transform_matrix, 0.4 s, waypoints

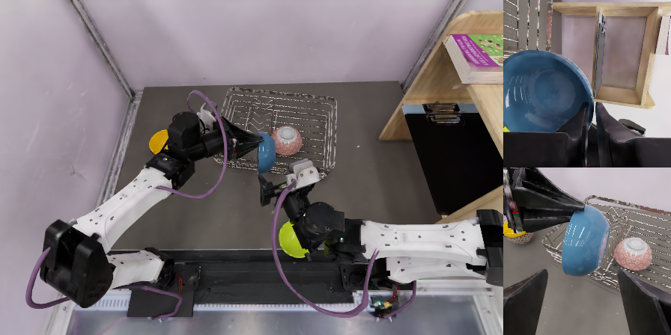R 209 -17 266, 93 36 2, 36 -93 -5, 76. L 298 26 280, 52 -83 -21, 6 -21 98, 6. Camera -110 20 854, 49 3 -87, 0 -100 -4
right matrix: 0.001 0.358 0.934 0.209 -0.052 -0.932 0.358 -0.017 0.999 -0.049 0.017 0.266; gripper: 0.076
left matrix: 0.853 0.063 0.519 0.298 0.520 -0.211 -0.828 0.026 0.058 0.975 -0.212 0.280; gripper: 0.006

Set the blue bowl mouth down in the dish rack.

right matrix: 0.008 0.364 0.931 0.207 0.016 -0.931 0.364 -0.009 1.000 0.012 -0.013 0.252
left matrix: 0.843 0.030 0.537 0.298 0.533 -0.169 -0.829 0.026 0.066 0.985 -0.159 0.296; gripper: 0.000
